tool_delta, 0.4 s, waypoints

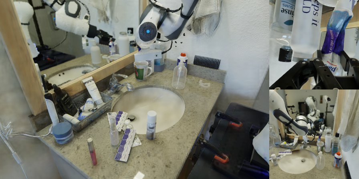R 37 282 972, -3 40 91, -99 11 -8, 37. Camera 511, -1 52 85, 100 1 0

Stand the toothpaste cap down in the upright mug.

R549494533500498498463
